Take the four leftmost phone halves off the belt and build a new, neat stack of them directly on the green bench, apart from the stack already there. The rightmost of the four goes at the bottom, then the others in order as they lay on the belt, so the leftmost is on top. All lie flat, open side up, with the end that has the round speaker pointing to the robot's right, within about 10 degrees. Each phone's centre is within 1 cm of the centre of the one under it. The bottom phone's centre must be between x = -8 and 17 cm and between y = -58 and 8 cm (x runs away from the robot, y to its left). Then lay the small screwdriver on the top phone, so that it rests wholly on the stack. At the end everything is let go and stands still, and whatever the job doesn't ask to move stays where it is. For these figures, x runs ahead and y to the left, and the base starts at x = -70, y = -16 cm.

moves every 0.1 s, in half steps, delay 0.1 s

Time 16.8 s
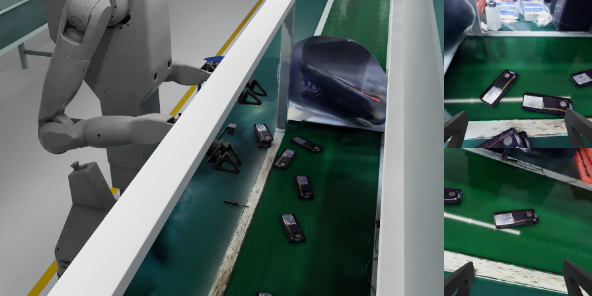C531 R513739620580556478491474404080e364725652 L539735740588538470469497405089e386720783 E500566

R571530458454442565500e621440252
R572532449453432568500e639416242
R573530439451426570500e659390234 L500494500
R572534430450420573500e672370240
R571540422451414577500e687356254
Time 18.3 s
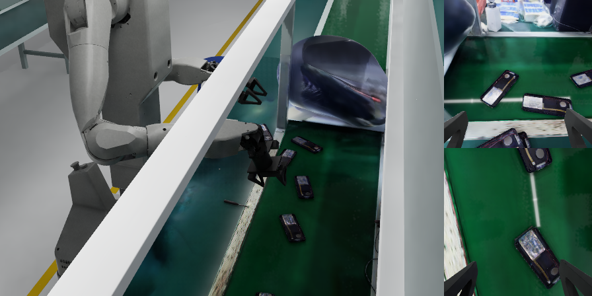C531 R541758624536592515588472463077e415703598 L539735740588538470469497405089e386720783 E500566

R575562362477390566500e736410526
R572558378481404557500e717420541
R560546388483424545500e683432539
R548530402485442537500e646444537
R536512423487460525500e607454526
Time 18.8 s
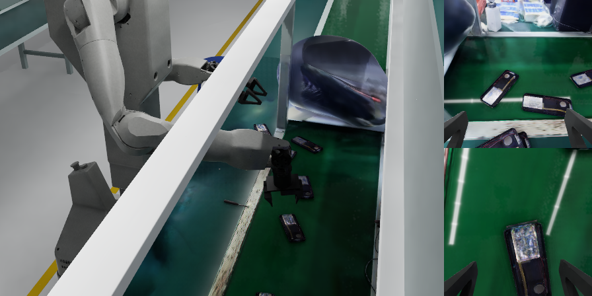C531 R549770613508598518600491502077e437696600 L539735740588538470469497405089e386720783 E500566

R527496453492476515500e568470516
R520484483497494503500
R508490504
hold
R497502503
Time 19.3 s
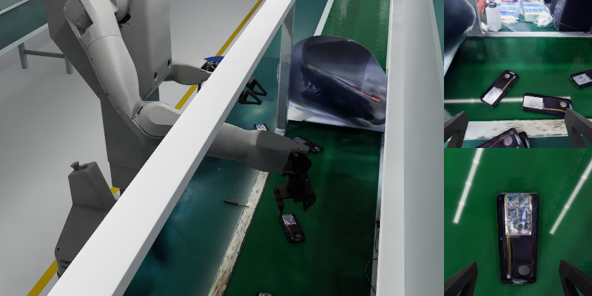C531 R554770605498599513599500516077e449691603 L539735740588538470469497405089e386720783 E500566

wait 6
R500496500
R500496500
R501508497
R503522495
R504542492
R507552496
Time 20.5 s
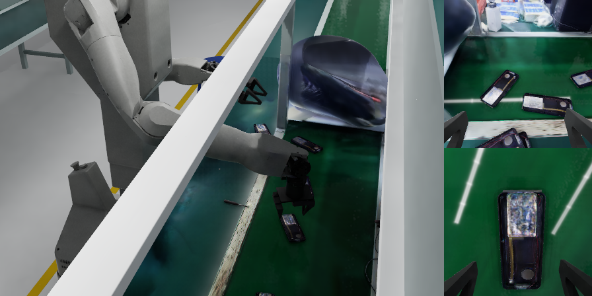C531 R553775604498599514599500516077e450692605 L539735740588538470469497405089e386720783 E500566

R506546500
R506532504
R509514503
R509504501
R508498498499500498469
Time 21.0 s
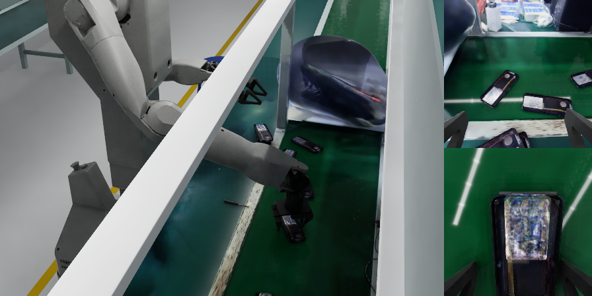C531 R553786604497599514599501516077e454693610 L539735740588538470469497405089e386720783 E500566

R506494498499500498469
R506494500501500497484
R504494499500500500492
R502470506500500500492
R500448513500500500492
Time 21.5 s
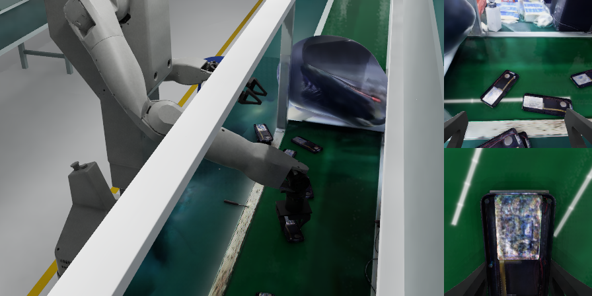C531 R553785604497599513599501516055e452694609 L539735740588538470469497405089e386720783 E500566

R485438557
R469442586499504498490
R452462619502510499490
R443484628501514502490
R443492636503518501490
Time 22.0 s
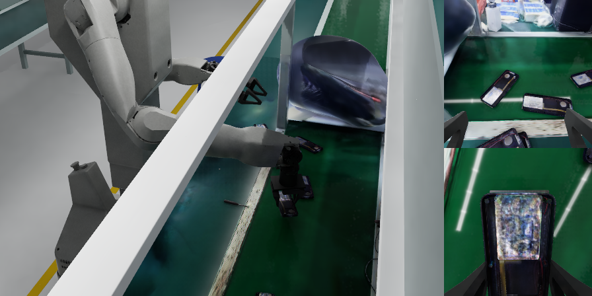C531 R548773622499599513600499509055e444696605 L539735740588538470469497405089e386720783 E500566

R449488634503522501490
R449490634501524502490
R451490636500526500490
R451492642502524499490
R451496642504522499490
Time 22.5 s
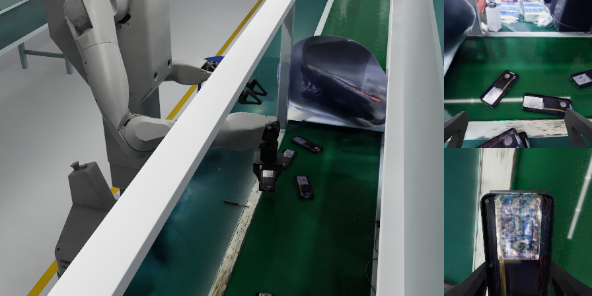C531 R536771655502599513599500486055e434705610 L539735740588538470469497405089e386720783 E500566

R451502634502518499490
R453504627502514499490e476544569
R462504605502508499490e477540566
R464508591504504501490
R472510564
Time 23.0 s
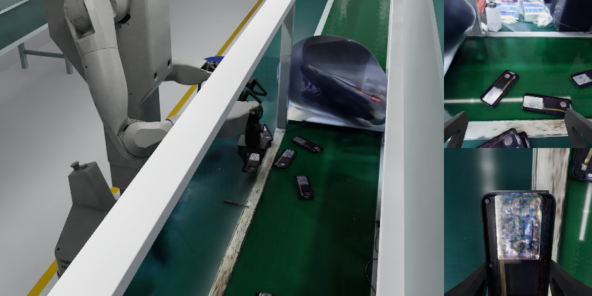C531 R525773685504599513596500473055e429715623 L539735740588538470469497405089e386720783 E500566

R481510540
R492506520e480516536
R495504512e479518538
R492502515
R488502516
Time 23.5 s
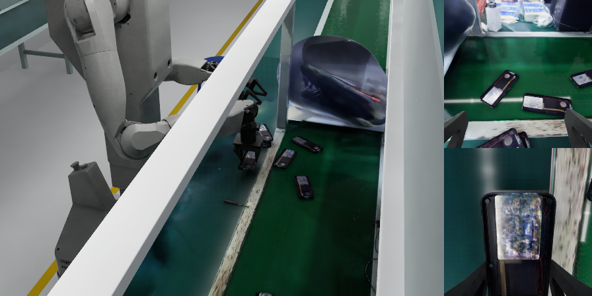C531 R522776692505599513596499472055e425719631 L539735740588538470469497405089e386720783 E500566

R497498505
R502494499
R504494499
R504494499
R503494501
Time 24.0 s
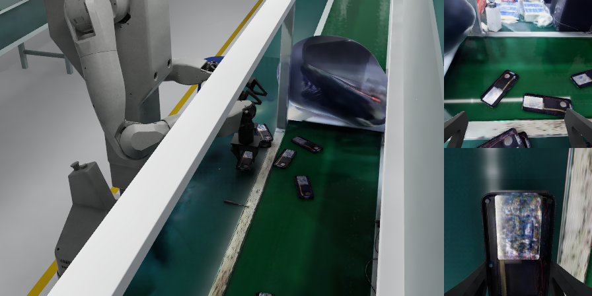C531 R520776692504599513596500473055e424720632 L539735740588538470469497405089e386720783 E500566

R501494502
R501494502
R500496500
R500496500
R500496500
R502496499
R500496500
R500496500
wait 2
R494504506
R488512514
R486520521
R481526525e472518545
R480528523e468520550
R476528529
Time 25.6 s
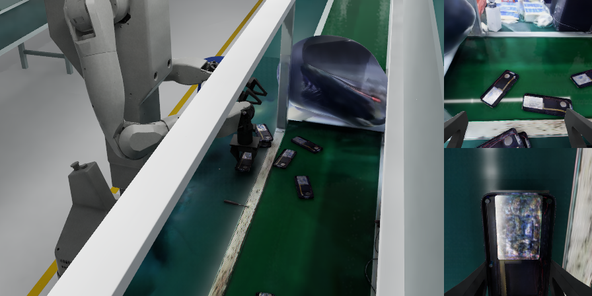C531 R520780695505599513596499472055e422722636 L539735740588538470469497405089e386720783 E500566

R480520521
R492508507
R501502502e487504523
Re490504522
R494500506
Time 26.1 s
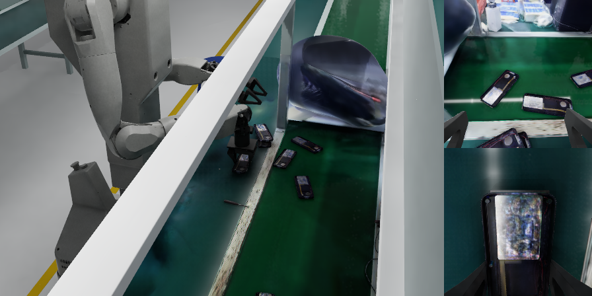C531 R519783697505599513596498472055e419725641 L539735740588538470469497405089e386720783 E500566

R489502510
R495500504
hold
hold
hold
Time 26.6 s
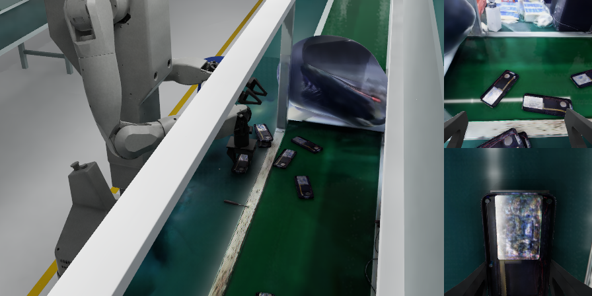C531 R517783699504599514596500473055e418725643 L539735740588538470469497405089e386720783 E500566

hold
hold
R500496500
R500496500
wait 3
R498496501500500500523
R500496500500500500523
R499494498500500500516
R499492498e490504522
R505470496e494502519
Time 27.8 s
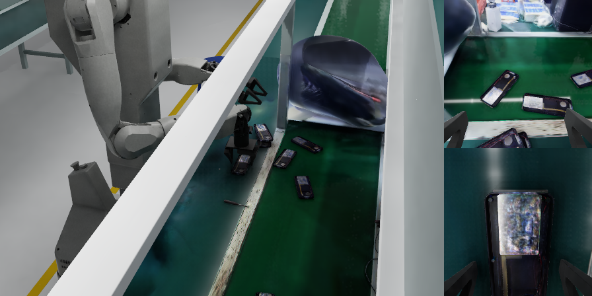C531 R517783698504599514596500473077e418725643 L539735740588538470469497405089e386720783 E500566

R506448504
R543434482502494499500
R589428444499492498500
R625440413496490495500
R635454406496484495500
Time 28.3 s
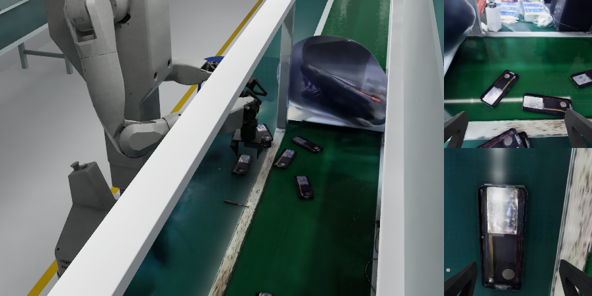C531 R525773693501599515597503478077e425723643 L539735740588538470469497405089e386720783 E500566

R624472416499480498500
R623480418499478498500
R619484426499480498500
R615486427499484498500e603430492
R599488441499488498500e589436494
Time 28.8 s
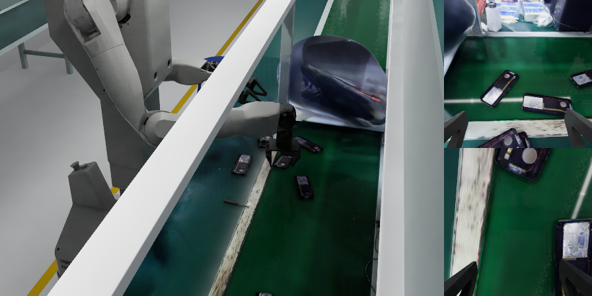C531 R554770672499599515600502495077e449711639 L539735740588538470469497405089e386720783 E500566

R586490443497490497500
R563500461
R542506480
R518512496
R506512500
